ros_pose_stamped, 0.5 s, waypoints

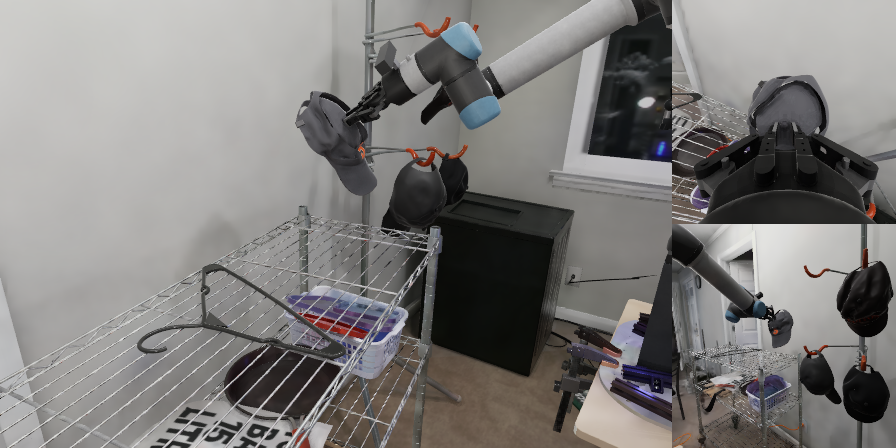R 690 364 284, 83 14 -54, 42 -81 42, 19. Camera 38 1210 406, 60 -72 -34, -77 -64 0
pose: {position: {x: 0.6898, y: 0.3641, z: 0.2841}, orientation: {x: 0.825, y: 0.300, z: 0.471, w: 0.085}}
gripper: {position: 0.0189}

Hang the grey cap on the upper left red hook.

pose: {position: {x: 0.5885, y: 0.2451, z: 0.3508}, orientation: {x: 0.745, y: 0.184, z: 0.627, w: 0.132}}
gripper: {position: 0.0004}
